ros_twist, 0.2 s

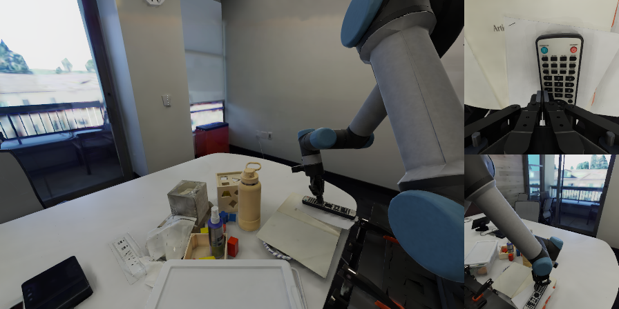R 368 -295 91, -38 22 -90, -7 -98 -21, 1. Camera 229 449 563, 59 -72 -36, -78 -63 -2

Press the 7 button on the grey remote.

twist: {linear: {x: 0.000, y: 0.000, z: -0.008}, angular: {x: 0.00, y: 0.00, z: 0.00}}
gripper: {position: 0.000}
